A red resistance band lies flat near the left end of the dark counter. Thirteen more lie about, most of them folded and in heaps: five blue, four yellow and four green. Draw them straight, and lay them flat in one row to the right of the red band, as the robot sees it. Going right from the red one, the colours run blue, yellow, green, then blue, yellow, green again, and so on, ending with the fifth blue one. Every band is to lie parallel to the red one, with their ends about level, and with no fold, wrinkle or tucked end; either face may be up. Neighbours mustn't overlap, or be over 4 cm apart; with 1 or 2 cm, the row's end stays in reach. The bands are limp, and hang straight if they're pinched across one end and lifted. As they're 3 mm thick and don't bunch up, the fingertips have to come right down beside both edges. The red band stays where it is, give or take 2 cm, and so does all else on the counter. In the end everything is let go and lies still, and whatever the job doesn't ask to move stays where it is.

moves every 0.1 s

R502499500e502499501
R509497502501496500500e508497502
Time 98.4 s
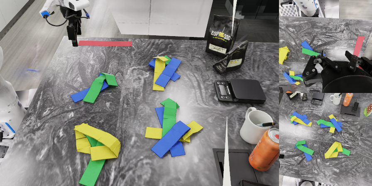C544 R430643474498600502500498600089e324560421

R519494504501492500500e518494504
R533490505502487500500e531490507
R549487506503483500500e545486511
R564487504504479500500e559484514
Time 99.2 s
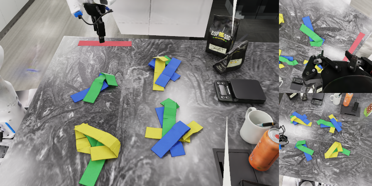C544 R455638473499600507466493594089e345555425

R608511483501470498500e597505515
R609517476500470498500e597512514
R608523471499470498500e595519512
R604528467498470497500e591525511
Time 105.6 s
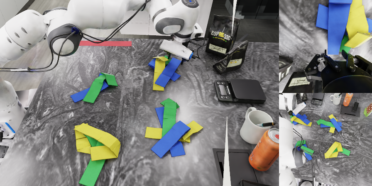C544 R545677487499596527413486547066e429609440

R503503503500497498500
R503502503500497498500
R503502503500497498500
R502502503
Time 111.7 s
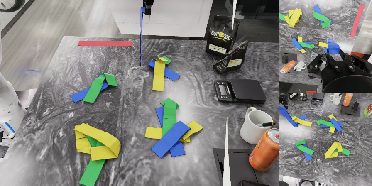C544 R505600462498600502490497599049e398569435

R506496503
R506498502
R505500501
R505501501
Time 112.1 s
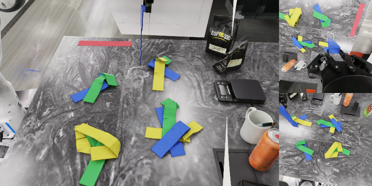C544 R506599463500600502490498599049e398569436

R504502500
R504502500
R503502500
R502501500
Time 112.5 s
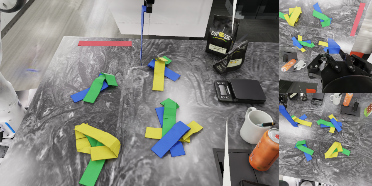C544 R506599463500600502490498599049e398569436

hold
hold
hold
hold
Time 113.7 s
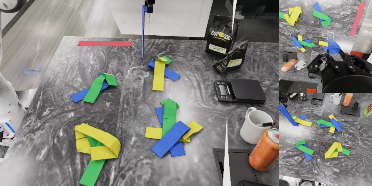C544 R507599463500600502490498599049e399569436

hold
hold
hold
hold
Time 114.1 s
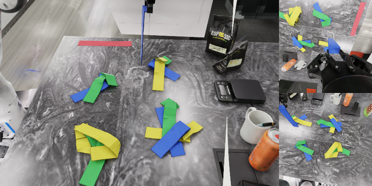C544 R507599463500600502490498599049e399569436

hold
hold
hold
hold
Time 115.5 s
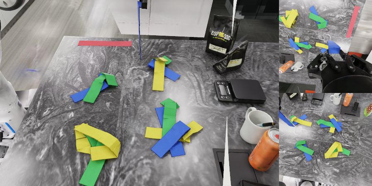C544 R499598475498600503490496599049e395567437

R396493585502505504490e430467497
R417496559501504503490e442473493
R406500553501505503490e437474484
R394506548501506503490e433476473
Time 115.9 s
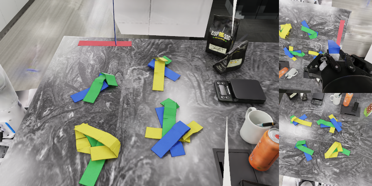C544 R472595498493600503493496600049e379560438

R373513549500507503490e426477463
R401512534500505501490e441483467
R394516525500505501490e441486458
R392521513500506501490e444491450
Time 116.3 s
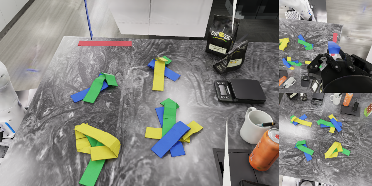C544 R439597512490599501495499600049e363556432

R384527507499506501490e447495443
R385529501499506500490e452499439
R398529493499506499490e460502440
R422526488500505499490e470504447
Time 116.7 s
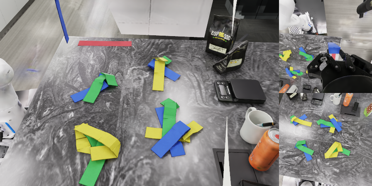C544 R405603515489599496498504600049e351555419

R450521487502505499490e480505459
R476514491503504500490e489504472
R492509496503504500490
R500506500503503500490
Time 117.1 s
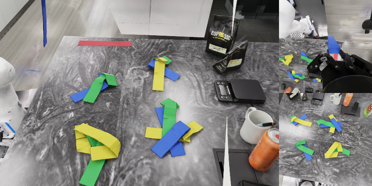C544 R396607511490599496500504600049e347556412

R502504504503503501490
R502503504503502501490
R502502504503502501490
R501502504503502501490
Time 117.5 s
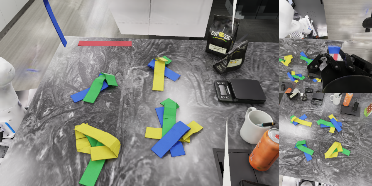C544 R397608512490599497501503600049e347556411

R499501502
R498500501
R498499500
hold
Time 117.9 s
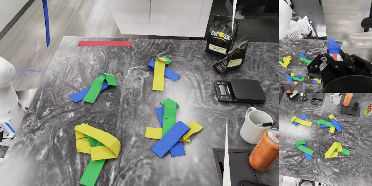C544 R396608512489599499502502600049e347556410

hold
hold
hold
hold
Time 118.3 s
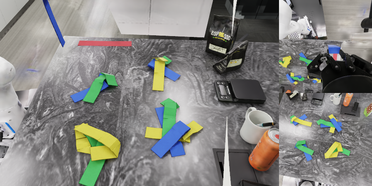C544 R396608512489599499502501600049e347556410

hold
hold
hold
hold
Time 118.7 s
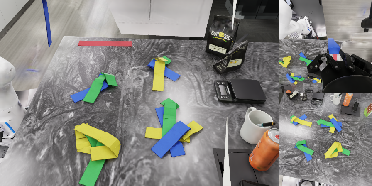C544 R396608512489599499502501600049e347556410

R503503500500500499490
R506505500
R515517500500500496490
R523528499499500493490
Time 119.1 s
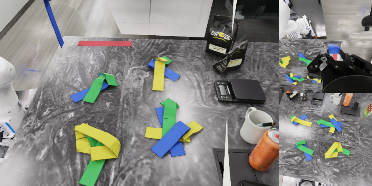C544 R398610513490599500503500600049e347556410

R535531498499499491490
R543529496498499490490
R538519496498498492490
R542511496498498494490
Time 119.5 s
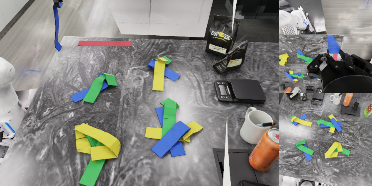C544 R406617513497600500505500600049e347556411

R546505497498497496490
R548502498499497497490
R552502499498497498490
R555503500498497498490
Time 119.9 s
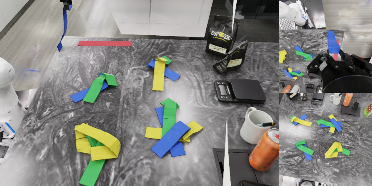C544 R417619512499600501505499600049e349555413

R552503501498497498490
R550511502497497497490
R549518502497497496490
R547524502497497495490
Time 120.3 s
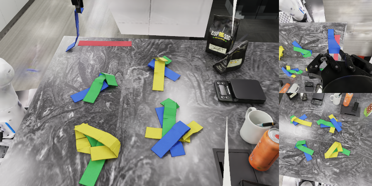C544 R431624512500600501505499600049e354555419

R546529501497497494490
R544532500497497494490
R543534498497497494490
R532525497498497495490
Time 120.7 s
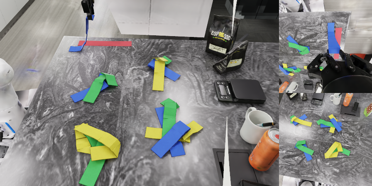C544 R442633512505600500505500600049e358555424

R531526496498497495490
R532527496498497494490
R536532496498497494490
R529525496498496495490
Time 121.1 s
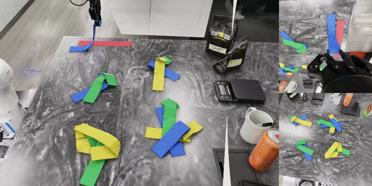C544 R450641512509600500506499600049e361555428

R531528496497496495490
R533529496497496495490
R537533496497497494490
R530526496497497496490
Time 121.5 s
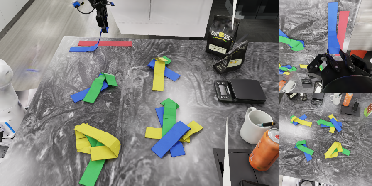C544 R458650512513599500506499600049e365556432

R531528496497497496490
R533529497498496495490
R537532497498496494490
R530526497498496495490
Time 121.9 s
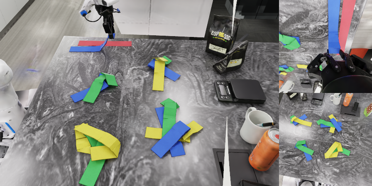C544 R466658512517599500506499600049e369557436

R530528497497496495490
R532530497497496495490
R536534497497497495490
R538538497497497494490
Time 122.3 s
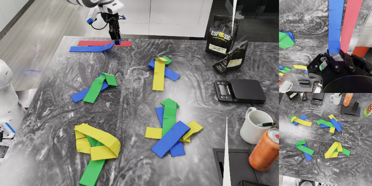C544 R473667512521598500506499600049e374559441

R540540498497497493490
R532530499497496494490
R527520499497497496490
R524511500498497497490
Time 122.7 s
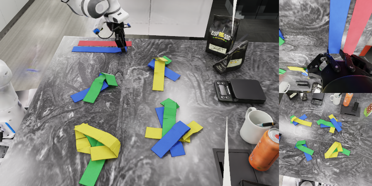C544 R480676511524597499505499600049e379562446

R520503500498497498490
R516501500498497498490
R512500499498497499490
R510500500498497499490
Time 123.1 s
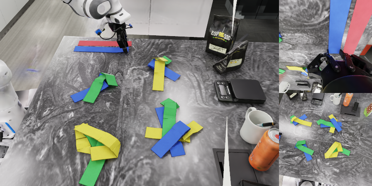C544 R482677511525597499506499600049e380563447

R510500499498497499490
R510500499498497499490
R508501499498497499518
R506501499498498499518
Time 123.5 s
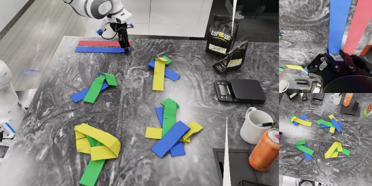C544 R484677511526597499504500600052e381563448

R503501500498498500518
R500500501499499500512
R498498501
R497497500
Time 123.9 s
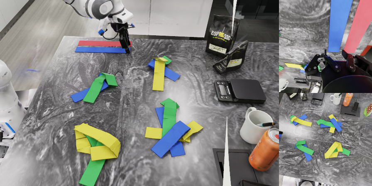C544 R486677511527596498502501600067e382564448

R497484500
R497472499
R495451498
R493433497
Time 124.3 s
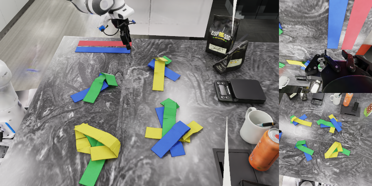C544 R487670512527596498502501600067e381563447

R491444496
R490462495
R489484495
R490498496
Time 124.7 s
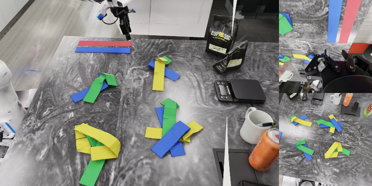C544 R487658512528596499502501600067e377561443

R491502496
R491502497
R492501497
R494500498
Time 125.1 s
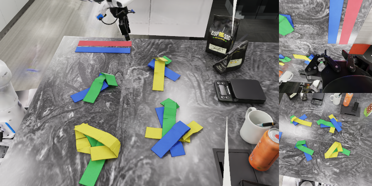C544 R486658511527596498502502600067e377561444

R495499498
R496498499
R497498499
R497498499
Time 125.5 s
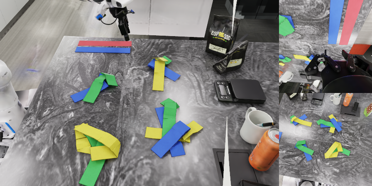C544 R485658511527596498502502600067e377561443

R498499500
hold
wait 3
R501500501e501501501
R503500499500499501500e502501501
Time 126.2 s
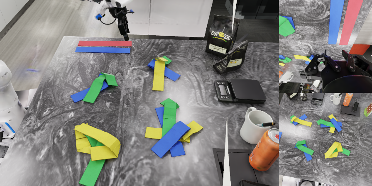C544 R485658511526596498503501600067e376560442

R506500495499497501500e503501501
R510500491497494501500e505502501
R515500486496491502500e507502501
R519500482495488502500e509503501
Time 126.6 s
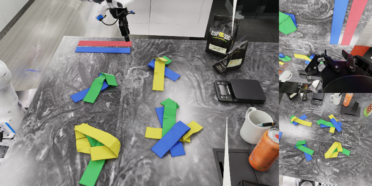C544 R486658508525597497498504600067e377560442

R523500479495486503500e511504502
R527500478494484503500e514505503
R529501476494482504500e516506504
R532502474493481504500e519508504
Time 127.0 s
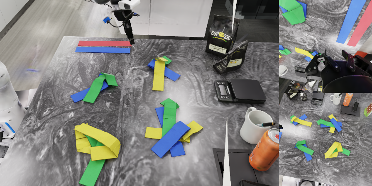C544 R491658500522597496482508598067e379561441

R533503472493479505500e521508504
R534503470493478505500e522509503
R535504468494477506500e523510503
R535504466494476506500e524510501
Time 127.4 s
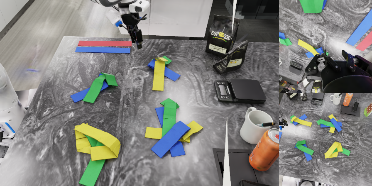C544 R498658489518598494461513591067e383562440

R535504464495475506500e524510500
R534504463495474506500e525511499
R533504462496473507500e525511498
R532504461496473507500e526511496
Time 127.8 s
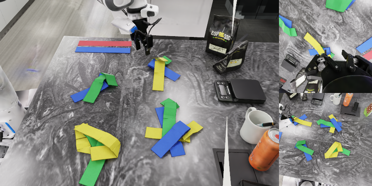C544 R505659476513599493439513578067e387563438

R531504461497473507500e526512495
R531504460498474506500e526512494
R529504460499474506500e525512493
R528504461500474506500e524512492
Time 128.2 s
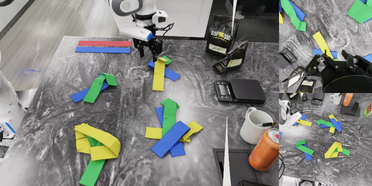C544 R510659462508599494420510559067e392565435

R526503462500475506500e524512491
R525503463501476505500e523512490
R523503465501477504500e522512490
R522504467501478504500e521512490
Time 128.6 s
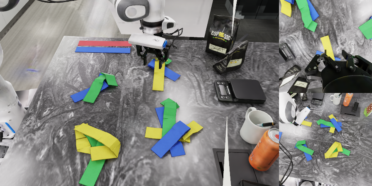C544 R514660452504600496409506542067e395566432

R520504469502479504500e520511490
R519504472502481503500e519511491
R518503475502483502500e518511491
R516503478502486502500e516510492
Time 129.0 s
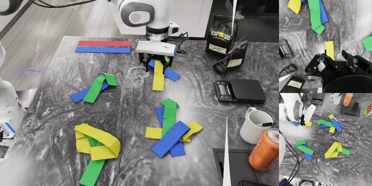C544 R516660442501600498403502524067e398568429

R515502482502488502500e515509493
R514502487502491501500e513509495
R513502491501493500500e512508496
R511503495501496500500e510507498
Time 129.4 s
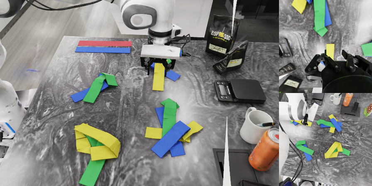C544 R517660437500600499401500514067e399569428

R510503498
R510502499
R510502499
R510502498
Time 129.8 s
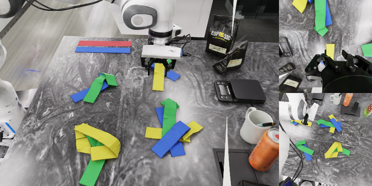C544 R518660437500600500401500513067e400569427

R509502498
R507502498
R504501499
hold
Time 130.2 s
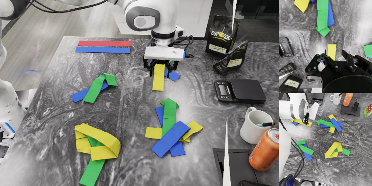C544 R520661437500600500401500512067e402570427

hold
R498499501
R498499500
R498500500
R498500500
R498500500
R498500500
R498500500
R498500500
R498515500
R498527500
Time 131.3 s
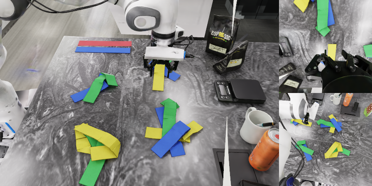C544 R520661437500600500401500512067e402571427

R499533500
R502535500
R504532500
R505527501
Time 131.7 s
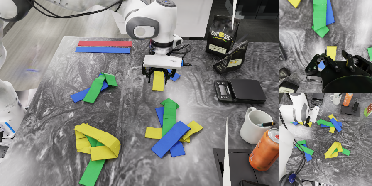C544 R519671437498600500401498512067e404572427

R505521501
R505517501
R505514501
R505513501
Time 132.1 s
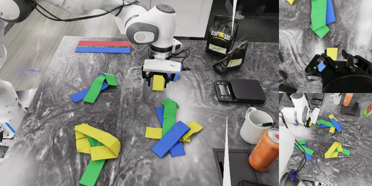C544 R518675437498600500401498512067e405573428

R505512501
R506511501
R506510501
R506509501
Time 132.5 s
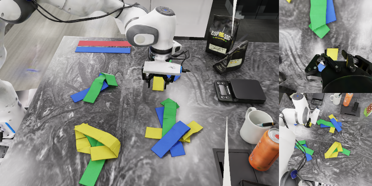C544 R518677437498600500401498512067e405573428

R505508501
R505507501
R505506501
R505505501
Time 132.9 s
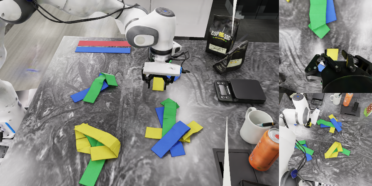C544 R518678437498600500401498512067e406573428

R505505501
R504505501
R503504501
R502502500
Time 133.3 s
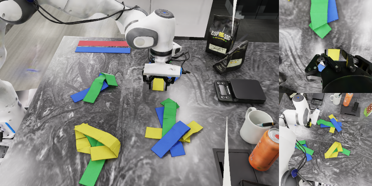C544 R520679437500600500401500512067e406574428

hold
R500499500500500500460
R500499500500500500460
R500499500500500500460
